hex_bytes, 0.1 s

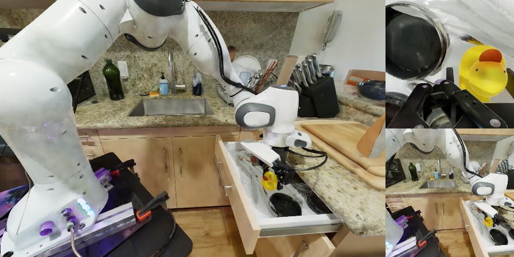R 297 440 415, 10 99 -9, -32 12 94, 66. Camera 346, 0 46 89, 100 0 0

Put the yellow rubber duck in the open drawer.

8047EC7478008008003F8
